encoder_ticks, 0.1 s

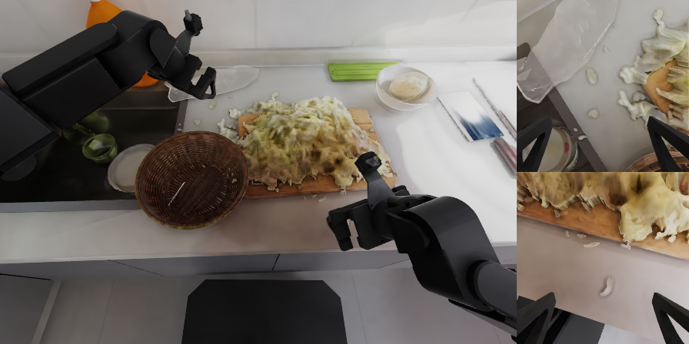R joints -7 40 53 -136 -16 -44 84, 369 -159 62, 41 15 -90, 35 -94 0, 99. L joints 56 -37 -62 87 62 12 -68, 658 176 118, 38 -22 -90, -50 -86 0, 99. Torso joints 67. Base. Camera 219 25 483, 50 0 -87, 1 -100 0
1967,2506,2651,501,1864,1544,2999,99,2685,1628,1345,3041,2754,2189,1271,99,67,0,0,2048

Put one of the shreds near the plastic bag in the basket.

1967,2506,2651,501,1864,1544,2999,99,2689,1628,1344,3038,2761,2148,1271,56,67,0,0,2048
